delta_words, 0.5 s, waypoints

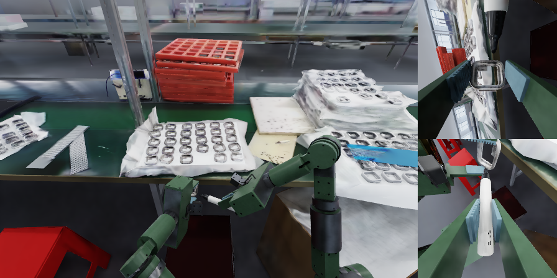R 47 482 332, -62 77 15, 50 24 83, 16. L -48 496 380, 26 45 85, -12 89 -44, 49. Base. Head 0 38. Camera 581, 0 61 79, 100 0 0

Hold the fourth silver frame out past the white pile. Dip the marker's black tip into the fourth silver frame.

R left 6 away 11 tipaway 0 close 16 L right 0 close 42 B500500500 E500500
